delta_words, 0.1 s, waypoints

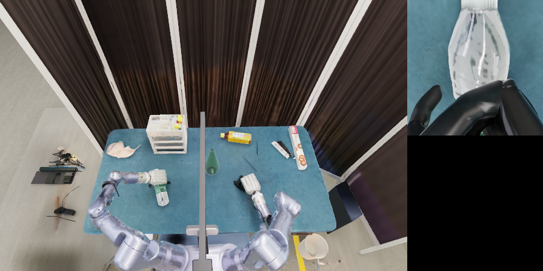R 228 1262 537, -20 94 29, -44 -35 83, 42, tips -20 90 119, -35 125 143, -30 78 86, -50 76 81, -58 75 62. L -275 1266 537, -11 98 -17, 94 16 30, 85, tips 13 75 133, 22 146 143, 26 79 86, 39 79 72, 57 73 66. Camera 1310, -1 82 57, 100 1 0

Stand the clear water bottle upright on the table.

R left 3 up 18 away 4 tipaway 1 tipleft 1 open 7t500500499i500499500 L right 3 down 4 away 2 tipaway 0 open 5t500500500i500500500
